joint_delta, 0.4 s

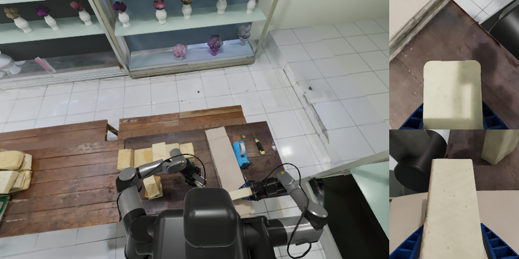R joints -11 -80 42 -79 41 -73 -41, 186 -294 104, -17 78 -60, 98 21 0, 60. L joints -62 41 -65 -99 -87 -69 -25, 259 -10 128, -31 -43 -85, -81 59 0, 48. Camera 74 8 1259, 45 0 -89, -2 -100 -1

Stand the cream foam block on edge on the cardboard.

R500494498499496494500499 L501500500500500500500455
